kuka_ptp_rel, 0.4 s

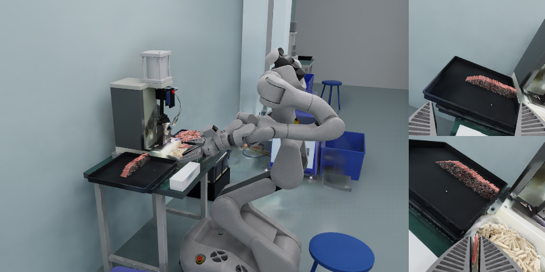R joints -69 -32 -54 -137 25 -60 -45, 465 22 50, 83 22 -51, 46 -79 41, 11. L joints 142 -18 -9 -167 -18 30 -11, 352 256 180, 93 0 -38, 13 -93 33, 119. Camera -316 1663 825, 35 -87 -34, -93 -38 0

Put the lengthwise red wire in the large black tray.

R: PTP_REL {A1 -3.09, A2 -3.74, A3 2.26, A4 0.11, A5 0.31, A6 9.69, A7 2.68}
R: GRIP(12.0)
